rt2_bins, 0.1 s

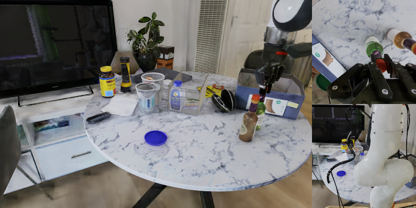R 407 -132 178, -2 -1 -100, 20 98 -1, 23. Camera 152 596 460, 69 -56 -46, -63 -77 1

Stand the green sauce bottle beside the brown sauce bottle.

0 128 128 127 128 128 128 255
